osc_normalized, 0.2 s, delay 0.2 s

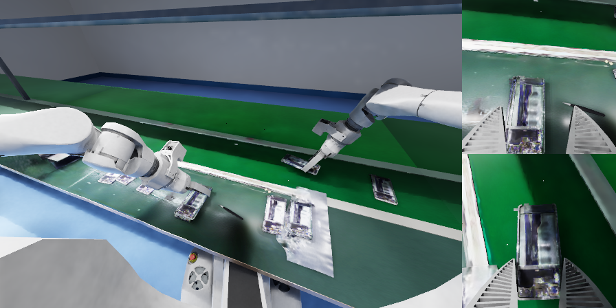R 368 -312 71, 23 31 -92, 79 -61 -1, 73. L 179 174 106, 45 -24 -86, -31 -95 10, 107. Base. Camera -235 26 572, 81 2 -59, 2 -100 -1

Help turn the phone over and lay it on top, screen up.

[-0.087, 0.154, 0.074, 0.092, 0.062, -0.192, -0.10, 0.109, -0.154, 0.110, -0.210, 0.038, 0.050, -0.80, 0.000, 0.000, 0.000]
